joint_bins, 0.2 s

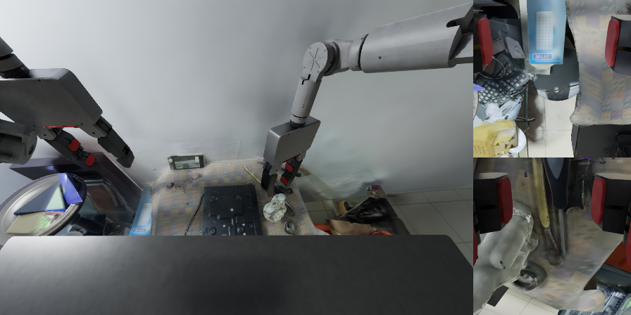R joints 20 93 121 53 -25 73 -5, 442 -172 50, -18 2 -98, 51 -85 -11, 83. L joints -166 -68 124 -99 -81 141 -69, 457 421 198, -2 -2 -100, 0 -100 2, 106. Torso joints 386. Base. Head 0 52. Camera 139 -1 637, 61 -1 -79, -1 -100 1

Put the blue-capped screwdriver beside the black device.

125 128 127 125 128 127 128 182 128 128 128 128 128 128 128 255 128 128 128 128 128 128
